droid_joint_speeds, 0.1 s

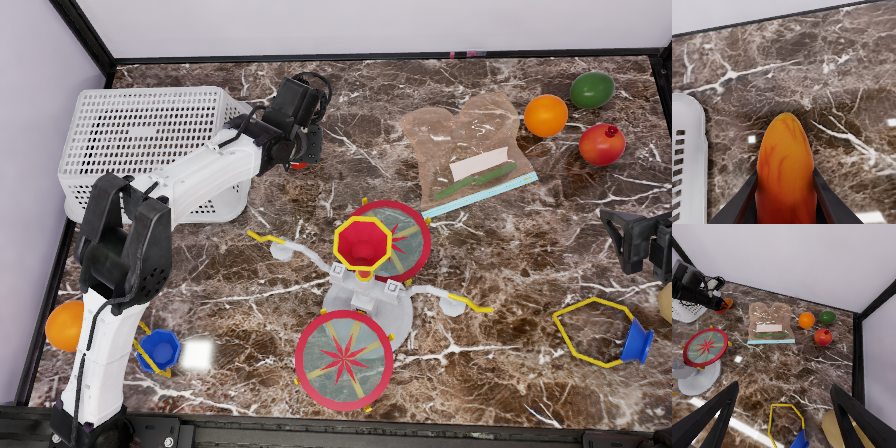R joints 21 51 62 -46 -1 -1, 269 -310 293, 77 27 -58, 33 -94 0, 95. L joints -30 138 109 -28 -15 -19, 531 144 29, 57 -3 -82, -10 -99 -3, 43. Camera -6 -5 850, 41 8 -91, 4 -100 -7

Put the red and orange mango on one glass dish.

[0.00, 0.00, 0.00, 0.00, 0.00, 0.00, 0.00, -0.04, -0.05, 0.25, -0.39, 0.22, 0.35, 0.68]
